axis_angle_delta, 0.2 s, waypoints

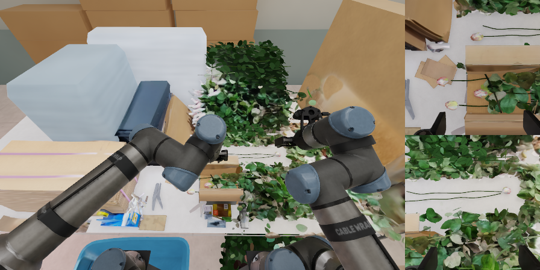R 378 -370 422, 49 -2 -87, -3 -100 0, 88. L 335 -39 375, 33 1 -94, 1 -100 0, 87. Camera -54 -23 947, 68 1 -73, 1 -100 0

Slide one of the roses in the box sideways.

left position: -0.2 -0.5 -0.1; rotation: -0.07 -0.97 0.21 0.1
